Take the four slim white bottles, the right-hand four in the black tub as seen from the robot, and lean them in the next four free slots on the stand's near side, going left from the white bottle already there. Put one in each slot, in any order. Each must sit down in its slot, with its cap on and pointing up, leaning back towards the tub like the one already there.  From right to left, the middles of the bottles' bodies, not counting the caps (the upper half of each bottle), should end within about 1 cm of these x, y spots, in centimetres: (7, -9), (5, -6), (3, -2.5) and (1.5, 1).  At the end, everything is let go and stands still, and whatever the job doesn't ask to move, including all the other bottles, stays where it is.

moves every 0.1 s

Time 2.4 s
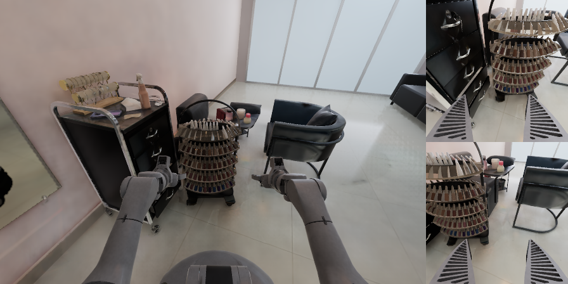C534 R566657411504563577600497497119e550600264 L449657414501564577600501498119e435600267 E500533

B505500500
B510501500
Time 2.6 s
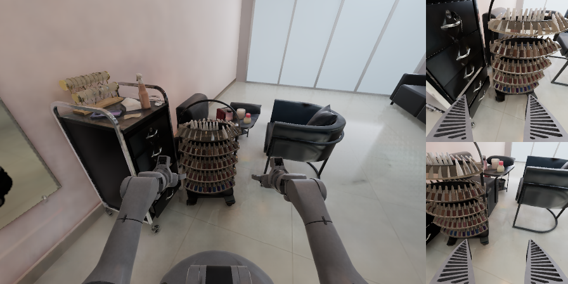C534 R566657411504563577600497497119e550600265 L449657414501564577600501498119e435600267 E500533

B515501501
B519501501
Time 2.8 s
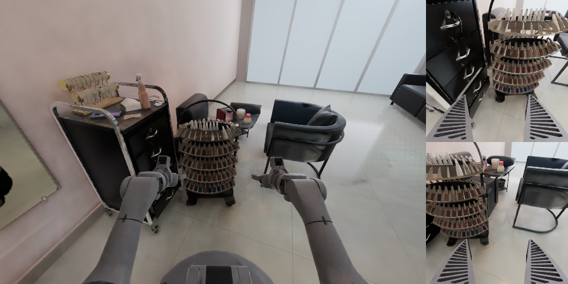C534 R566657411504563577600497497119e550600264 L449657414501564577600501498119e435600267 E500533

B521501501
B522502501
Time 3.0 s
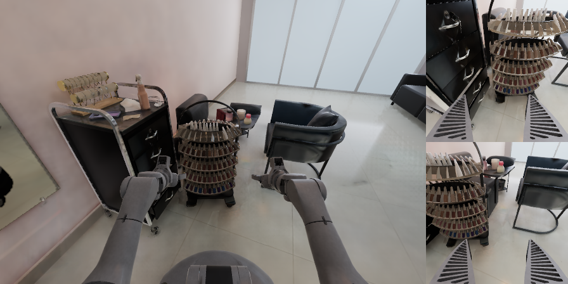C533 R567656412503563577600497499119e553599265 L450656413500564577600501500119e438599266 E500533

B522502502
B522502502
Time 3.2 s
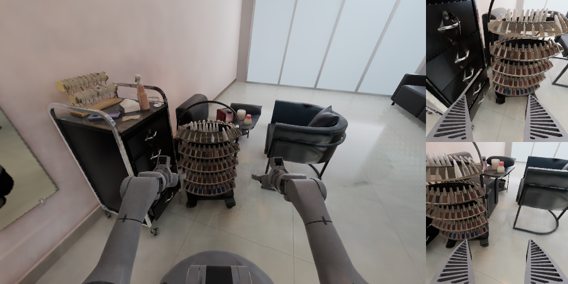C533 R572658413502563577600497499119e559602266 L455658413499564577600501500119e444602266 E500533

B522502502
B522503502
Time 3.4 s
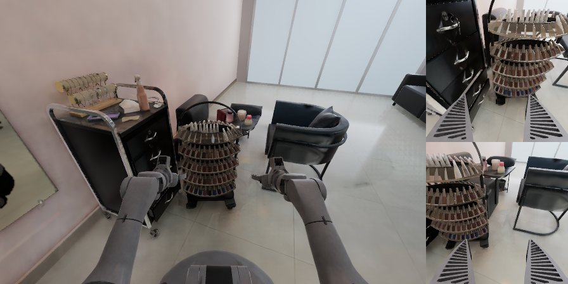C534 R567662415502563577600497499119e553606267 L449662415499564577600501500119e438606268 E500533

B522503502
B522503502
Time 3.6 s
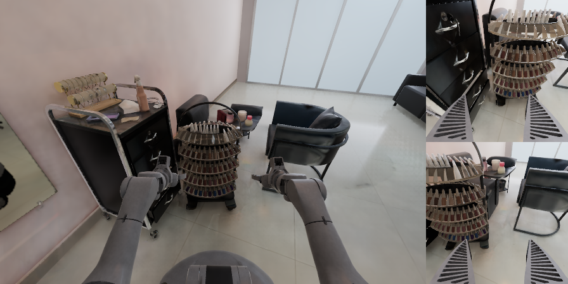C533 R563656413501563577600497501119e551599265 L445655412498564577600501501119e436599264 E500533

B522503502
B522503502
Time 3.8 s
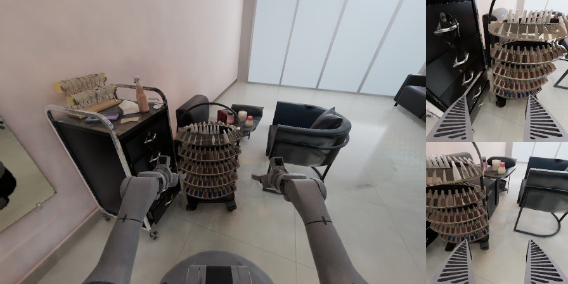C533 R568657414503563577600497499119e553600267 L450656415500564577600501500119e438600268 E500533

B522503502
B522503502
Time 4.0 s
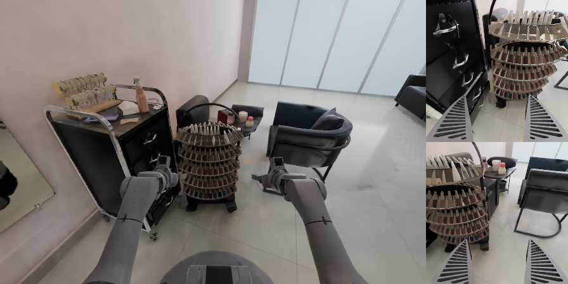C534 R566657412503563577600497499119e552601264 L449657412500564577600501500119e437601265 E500533

B522504502
B522504502
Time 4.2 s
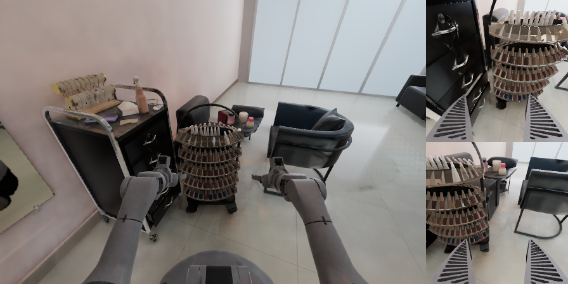C534 R568659411503563577600497498119e552602264 L450659413500564577600501499119e437603266 E500533

B522504502
B522503501
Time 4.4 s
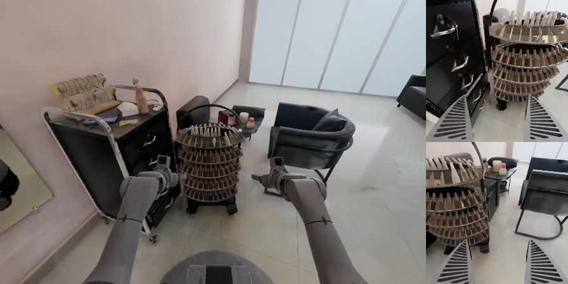C534 R565659411502563577600497499119e552602263 L448658411499564577600501500119e436602264 E500533

B522503501
B522503502
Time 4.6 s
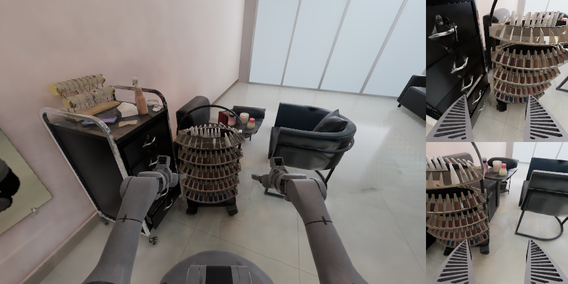C533 R565654407503563577600497499119e550598260 L447654408500564577600501500119e435598261 E500533

B522503502
B522503502
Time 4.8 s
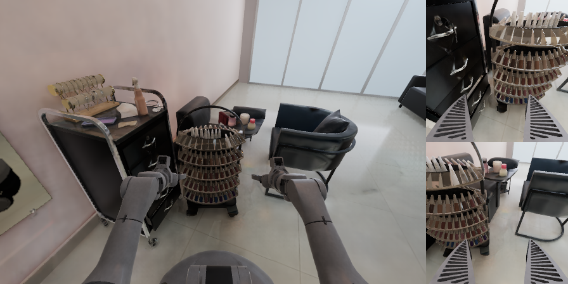C533 R565654412503563577600497498119e551598264 L448654413500564577600501499119e436598266 E500533

B522503502
B523503502
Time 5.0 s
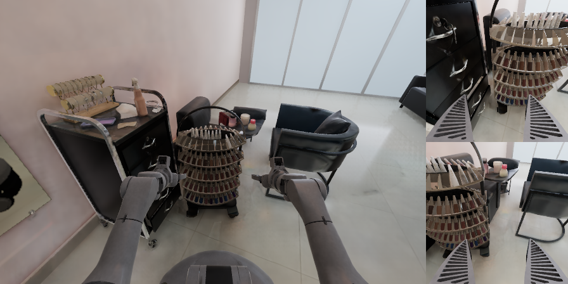C533 R566661411503563577600497498119e552605263 L449661412500564577600501499119e436605265 E500533

B523503502
B523503502
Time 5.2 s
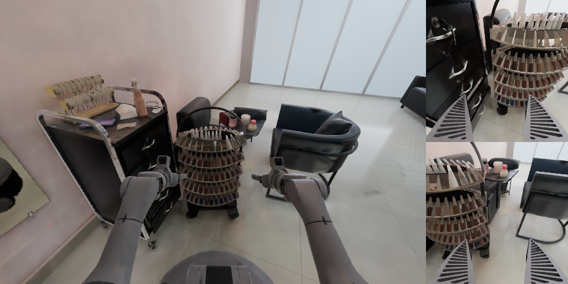C534 R568661409502563577600497500119e555605262 L450661409499564577600501501119e440605262 E500533

B522503502
B522503502
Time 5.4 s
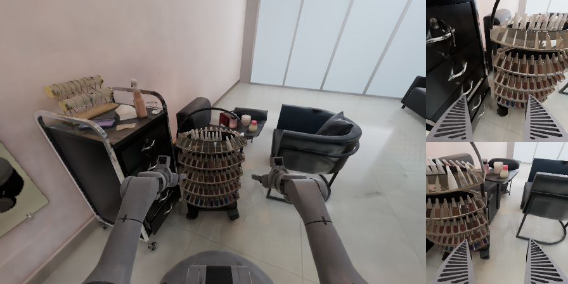C533 R564660412503563577600497498119e549603265 L447659414500564577600501499119e434603267 E500533

B522504502
B522504502
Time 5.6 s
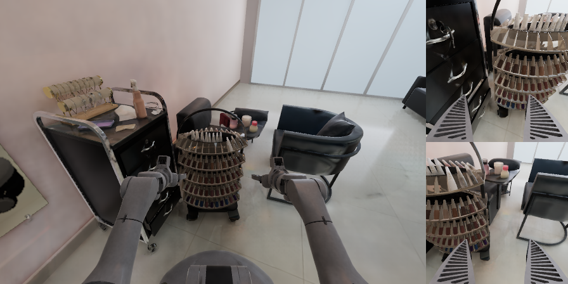C533 R565657410502563577600497499119e551600262 L447656410499564577600501500119e436600263 E500533

B522504501
B522503502
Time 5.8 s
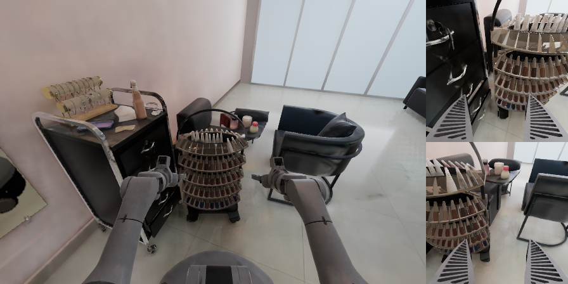C533 R565658411501563577600497500119e553601264 L448658410498564577600501501119e438601263 E500533

B522503502
B522503502
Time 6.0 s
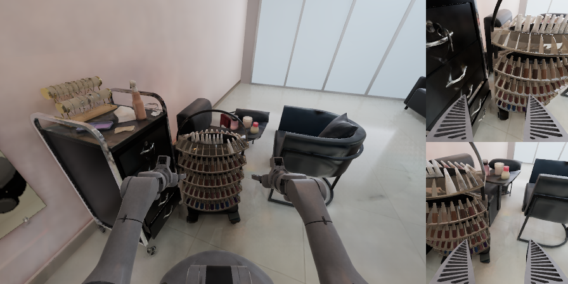C534 R567658411503563577600497498119e552602263 L449658412500564577600501499119e437602265 E500533

B522503502
B522503502
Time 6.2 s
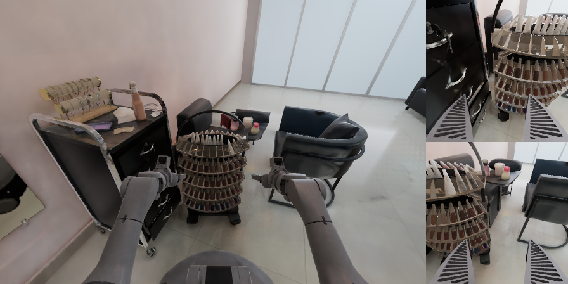C534 R568661410502563577600497499119e554604263 L451660411499564577600501500119e439604264 E500533

B522503502
B522503502
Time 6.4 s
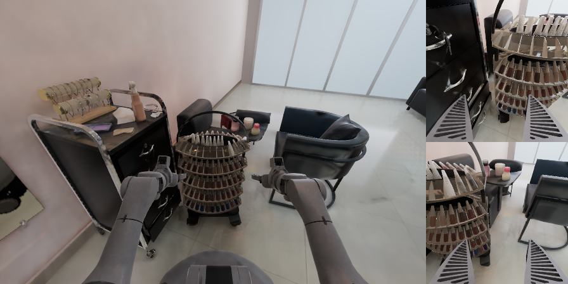C533 R571661412502563577600497499119e557604264 L454660412499564577600501500119e442604265 E500533

B522503502
B522503501
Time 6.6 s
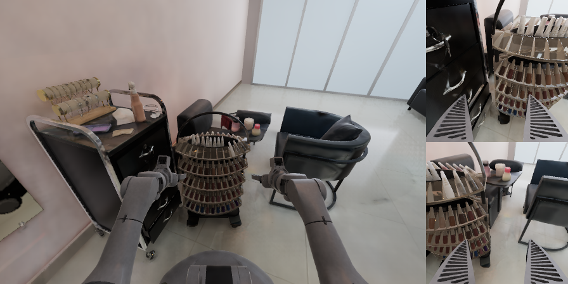C534 R567658411502563577600497499119e553602263 L450658411499564577600501500119e438602264 E500533

B522503501
B522503502
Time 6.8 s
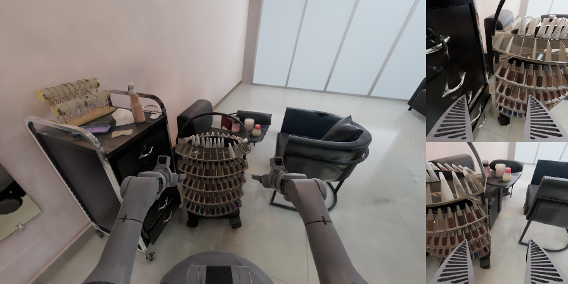C534 R569659411502563577600497500119e556603263 L451659410499564577600501501119e440603263 E500533

B522503502
B522504502
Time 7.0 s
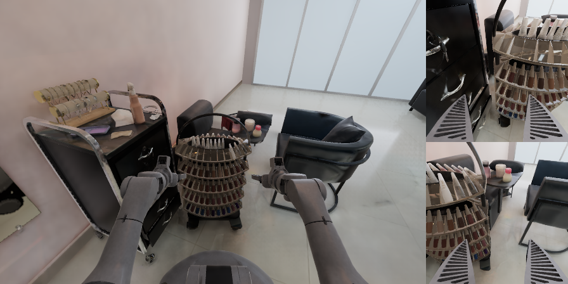C533 R571658411502563577600497499119e557602263 L453658411499564577600501500119e441602264 E500533

B522504502
B522504502
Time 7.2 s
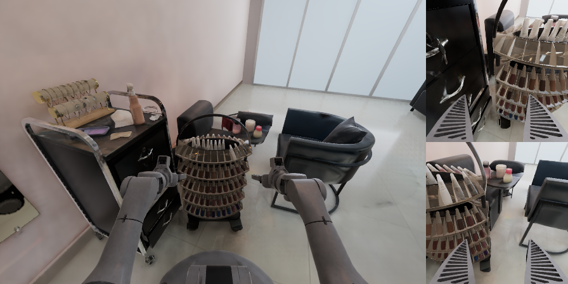C534 R568658411504563577600497497119e551601264 L450658414501564577600501498119e436602267 E500533

B522503502
B522503502
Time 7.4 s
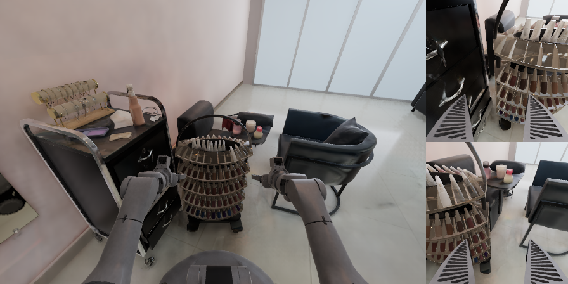C534 R567656413503563577600497499119e553600265 L450656414500564577600501500119e438600267 E500533

B522503502
B522503502
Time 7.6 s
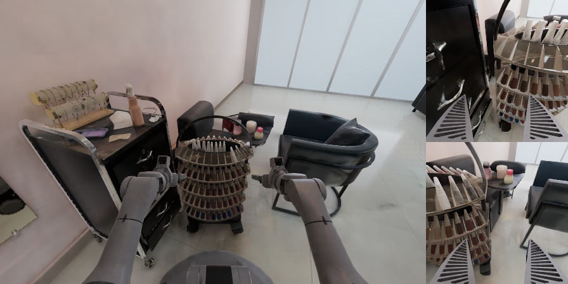C533 R567656411502563577600497500119e554600263 L450656410499564577600501501119e439600263 E500533

B522503502
B522503502
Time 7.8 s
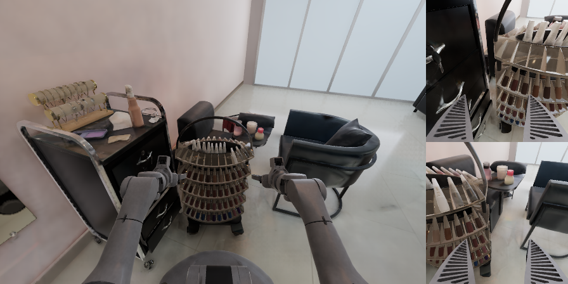C533 R567656411502563577600497500119e554600263 L450656410499564577600501501119e439600263 E500533

B522503502
B522503501
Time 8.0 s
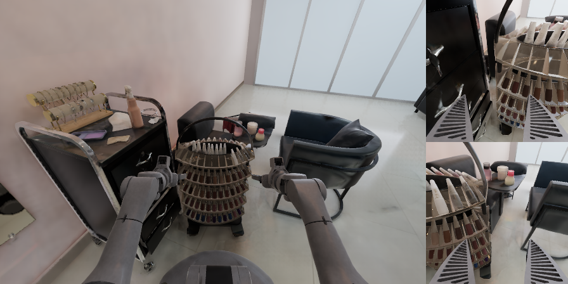C533 R569656408503563577600497499119e555600261 L452656409500564577600501500119e440600262 E500533

B523503501
B523503502
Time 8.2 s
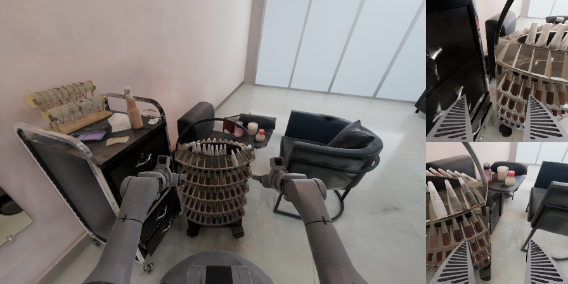C533 R572658411502563577600497499119e558602264 L454658411499564577600501500119e443602264 E500533

B518503502
B513503501
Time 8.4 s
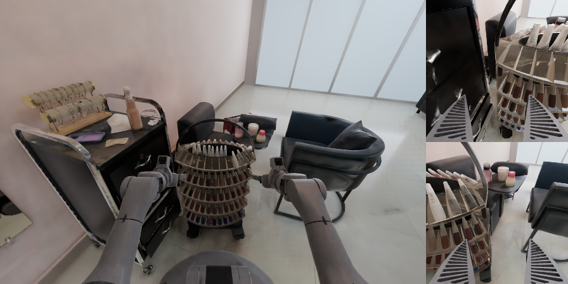C533 R567654412503563577600497499119e553597265 L450653413500564577600501500119e438597266 E500533

B508502501
hold
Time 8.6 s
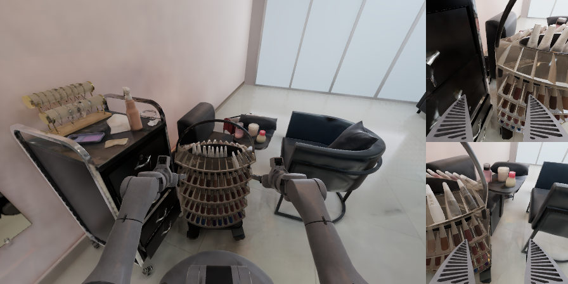C534 R567656408502563577600497499119e553599261 L449656409499564577600501500119e438599262 E500533

hold
hold
hold
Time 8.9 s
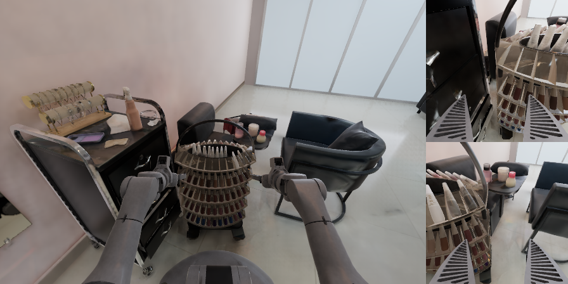C534 R567656408502563577600497499119e553599261 L449656409499564577600501500119e438599262 E500533

R497488500503496501460
R493476500505492502460
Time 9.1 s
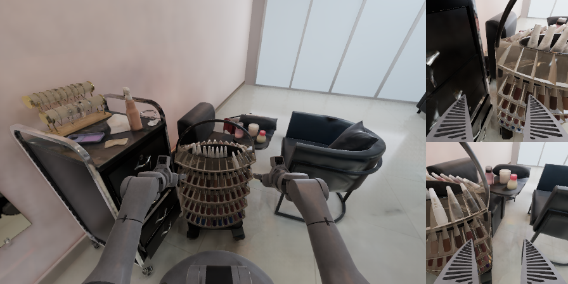C534 R565653408499562579600498502087e554600260 L449656409499564577600501500119e438599262 E500533

R486466501506491502460
R480461503506491502460
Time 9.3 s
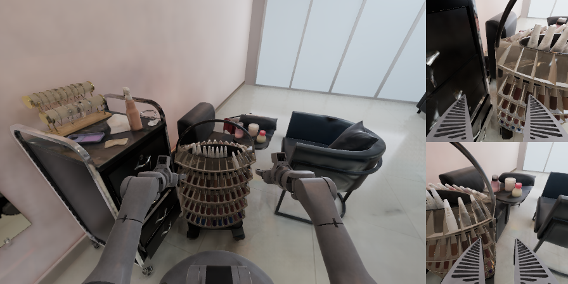C534 R563645409493557582600499508054e557600259 L449656409499564577600501500119e438599262 E500533

R469464506506490502460
R462469509506490502478
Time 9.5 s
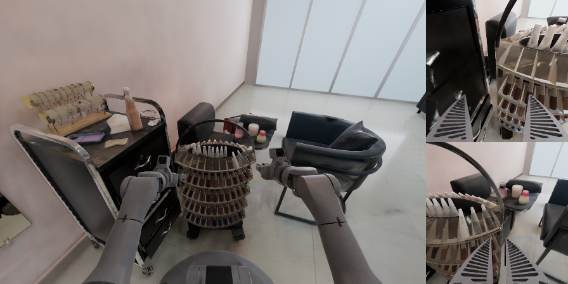C534 R556639410487555583599500515024e559601259 L449656409499564577600501500119e438599262 E500533

R458475514506490503494
R456474519507490503500
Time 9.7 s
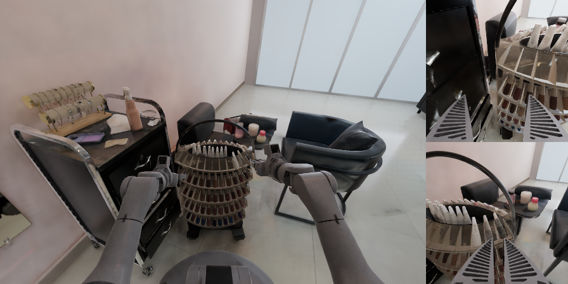C534 R548634413480551584598501522019e559600260 L449656409499564577600501500119e438599262 E500533

R455482521507490502500
R454485523507490502500
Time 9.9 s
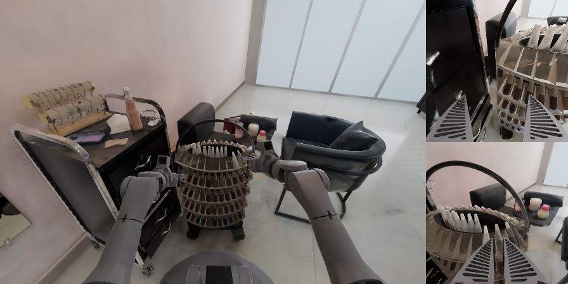C534 R539631417474546585596501529019e559600262 L449656409499564577600501500119e438599262 E500533

R455491526506490503500
R456493528507491503500
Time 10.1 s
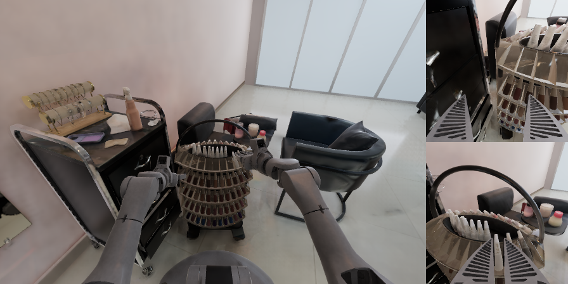C534 R530630422467542585594501535019e558598266 L449656409499564577600501500119e438599262 E500533

R465496526507491503500
R473498523507490503500
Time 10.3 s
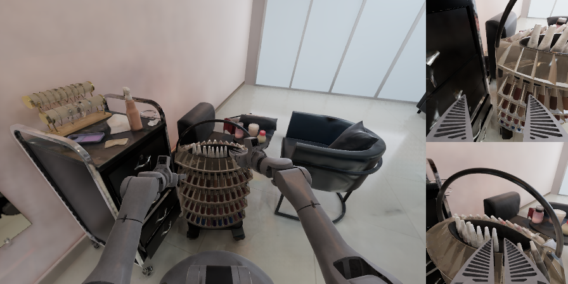C534 R524630426463539584592502540019e558597269 L449656409499564577600501500119e438599262 E500533

R485500517507490502500
R492499512507490502500
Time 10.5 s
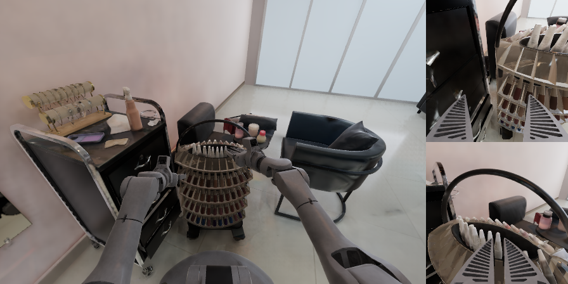C534 R521630429456534583589501546019e559596273 L449656409499564577600501500119e438599262 E500533

R497499507504494501500
R500498504
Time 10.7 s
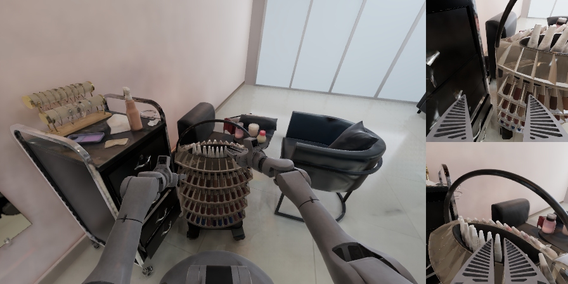C534 R520630431452531582586500551019e561595275 L449656409499564577600501500119e438599262 E500533

R498498501
hold
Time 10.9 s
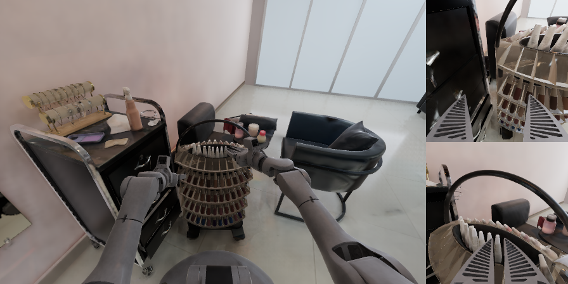C534 R520630431452531582586500551019e560595276 L449656409499564577600501500119e438599262 E500533

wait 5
R495502508
R490505516500499501500
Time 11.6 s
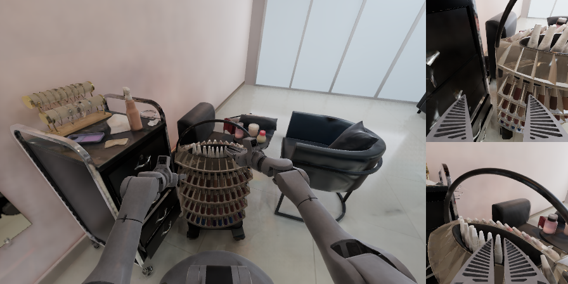C534 R519631433451531582586500551019e560594278 L449656409499564577600501500119e438599262 E500533

R490503515
R493500511
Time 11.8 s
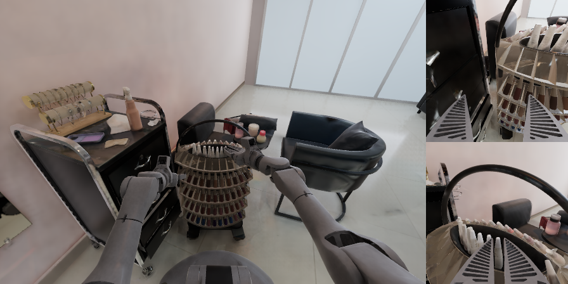C534 R518632435451531581586501552019e559592281 L449656409499564577600501500119e438599262 E500533

R496500506
R498500503
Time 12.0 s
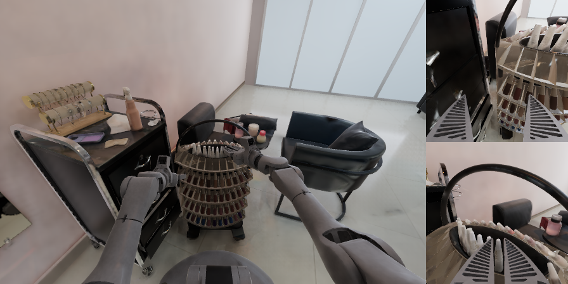C534 R517632436450531581586501552019e558591282 L449656409499564577600501500119e438599262 E500533

R499500502500500499488
R500501501500500499488
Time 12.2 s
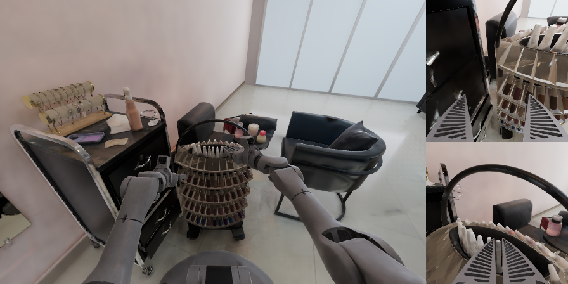C534 R517631437450531581585501552011e558591282 L449656409499564577600501500119e438599262 E500533

R502501501
R503501501
R505493501
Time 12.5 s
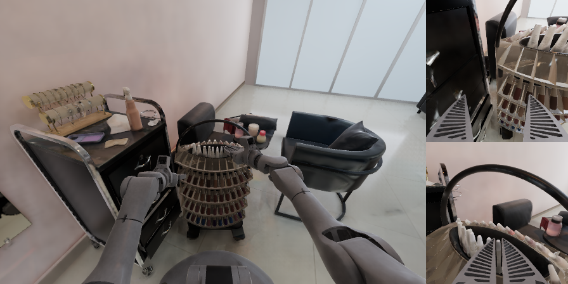C534 R517631437450531581585501552010e558591282 L449656409499564577600501500119e438599262 E500533

R506486501
R506472501500507500500
